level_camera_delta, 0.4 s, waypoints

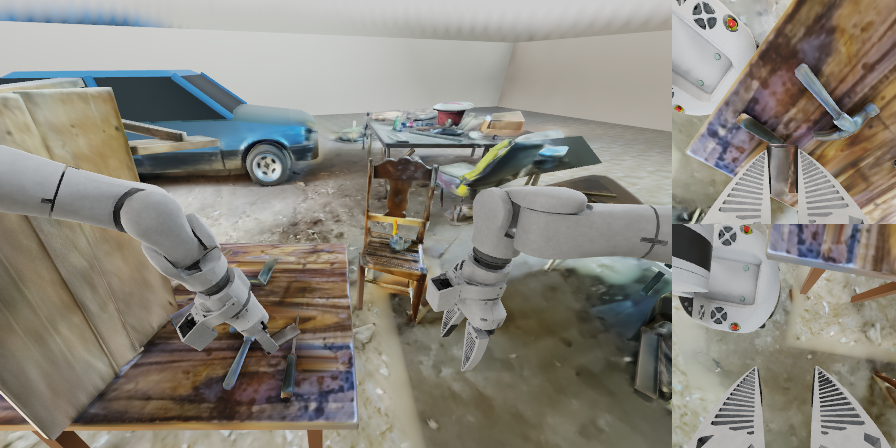R 261 521 371, 0 100 1, -18 -1 98, 71. L -153 548 405, 22 95 22, -66 -2 75, 35. Base. Camera 667, 0 50 87, 100 0 0

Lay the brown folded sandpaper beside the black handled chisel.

R500500500500501500500 L519510473495522504465 B500500500
